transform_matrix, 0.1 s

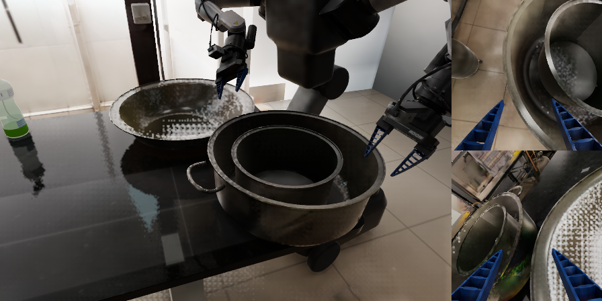R 386 115 227, 53 70 -48, 45 -71 -53, 71. L 265 623 216, 56 -9 -82, 1 -99 11, 70. Camera 857 947 613, -41 -73 -54, -88 48 1
right matrix: 0.716 0.450 0.533 0.386 -0.068 -0.715 0.696 0.115 0.694 -0.535 -0.481 0.227; gripper: 0.071
left matrix: 0.828 0.005 0.561 0.265 0.068 -0.993 -0.091 0.623 0.557 0.114 -0.823 0.216; gripper: 0.070

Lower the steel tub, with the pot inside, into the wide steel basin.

right matrix: 0.771 0.348 0.534 0.393 0.006 -0.842 0.540 0.159 0.637 -0.413 -0.651 0.214; gripper: 0.070
left matrix: 0.807 0.118 0.579 0.279 0.182 -0.982 -0.054 0.641 0.562 0.149 -0.814 0.211; gripper: 0.071
